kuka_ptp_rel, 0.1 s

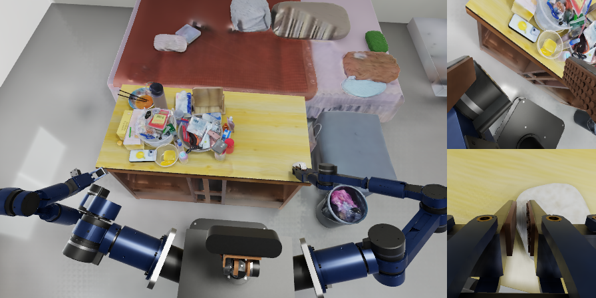R joints 149 -34 105 -153 39 84, 491 -335 27, 58 13 -80, 22 -98 0, 9. L joints -99 -70 -144 105 -152 142, 231 528 398, 54 -2 -84, 49 -81 33, 75. Camera -81 49 1300, 46 1 -89, 7 -100 2

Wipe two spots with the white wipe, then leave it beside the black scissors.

R: PTP_REL {A1 1.05, A2 -2.05, A3 -1.00, A4 0.97, A5 1.13, A6 -0.15}
R: GRIP(0.0)
